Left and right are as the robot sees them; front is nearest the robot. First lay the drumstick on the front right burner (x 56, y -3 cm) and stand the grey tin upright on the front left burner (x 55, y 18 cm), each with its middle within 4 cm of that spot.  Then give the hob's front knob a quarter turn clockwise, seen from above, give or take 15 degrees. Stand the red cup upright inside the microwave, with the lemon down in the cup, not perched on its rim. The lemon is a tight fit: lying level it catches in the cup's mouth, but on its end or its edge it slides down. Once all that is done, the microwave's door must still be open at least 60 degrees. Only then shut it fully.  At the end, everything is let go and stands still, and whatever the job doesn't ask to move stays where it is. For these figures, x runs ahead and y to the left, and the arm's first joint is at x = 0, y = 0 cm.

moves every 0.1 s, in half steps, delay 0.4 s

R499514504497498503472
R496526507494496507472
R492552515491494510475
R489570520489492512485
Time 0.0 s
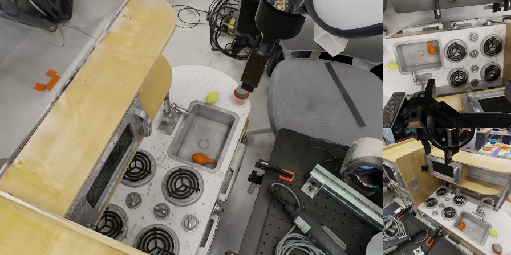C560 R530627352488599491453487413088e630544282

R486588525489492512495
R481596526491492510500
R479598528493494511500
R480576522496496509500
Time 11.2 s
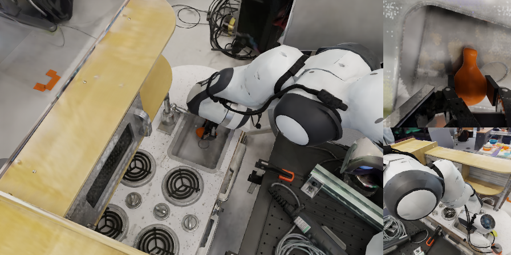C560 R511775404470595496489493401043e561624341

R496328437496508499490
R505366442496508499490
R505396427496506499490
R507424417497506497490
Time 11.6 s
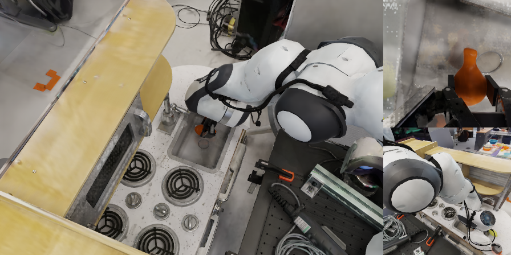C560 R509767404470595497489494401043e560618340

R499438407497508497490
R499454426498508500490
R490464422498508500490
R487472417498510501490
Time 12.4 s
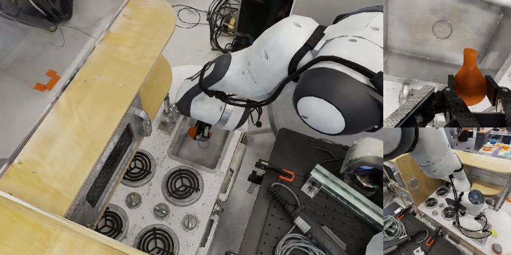C560 R504746387471596497488493401043e559595330

R477480413500510502490
R485480431500508502490
R484480428500506502490
R482480426500506502490
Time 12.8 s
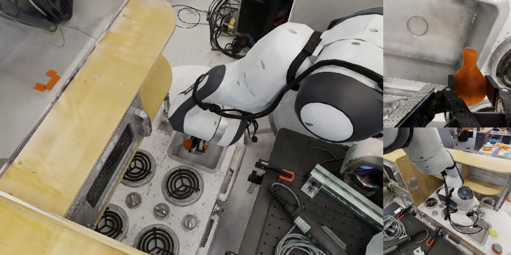C560 R500745375471596497486493401043e557593327

R480482419500506502490
R486482437
R490494444
R494504455
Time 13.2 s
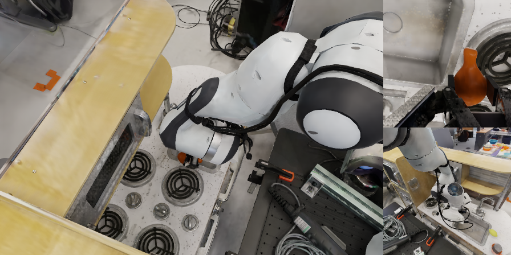C560 R496746364471596498484493402043e555592324

R497514462
R498516473500504500490
R500524484
R499528496
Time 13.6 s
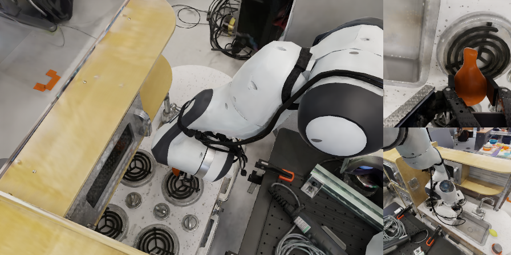C560 R492745354470595498483492402042e554592322

R497528503
R496528507
R494526507
R494524507
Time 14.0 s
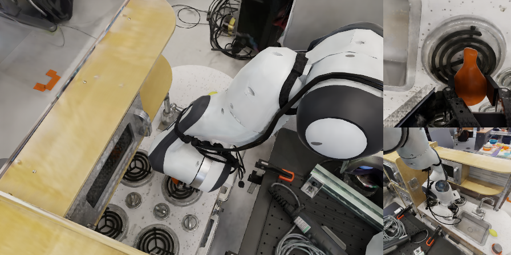C560 R492747349471596498483493402042e553593321

R493524504
R495518505
R495512505
R495506505
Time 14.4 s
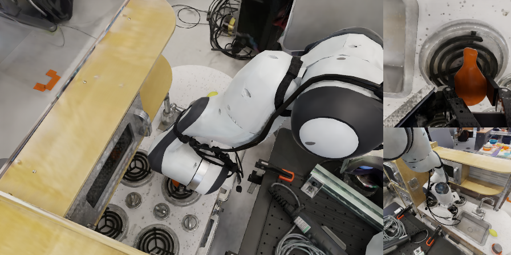C560 R492751348471596498483493402042e552596323

R497504505
R497502505
R497502505
R497502505
